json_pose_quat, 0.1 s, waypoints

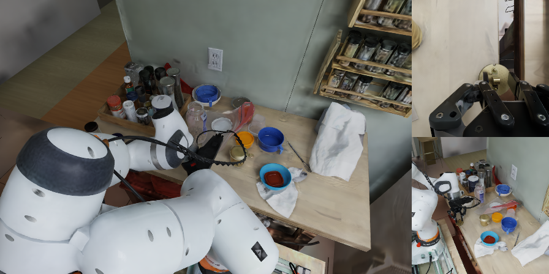R 224 133 30, -3 -38 -92, -100 4 1, 37. Camera -202 -32 854, 60 22 -77, 35 -94 0
{"arm": {"position": [0.224, 0.133, 0.030], "rotation": [0.145, 0.679, -0.708, 0.131], "gripper": 0.037}}

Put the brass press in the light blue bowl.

{"arm": {"position": [0.229, 0.135, 0.029], "rotation": [0.134, 0.684, -0.705, 0.129], "gripper": 0.039}}
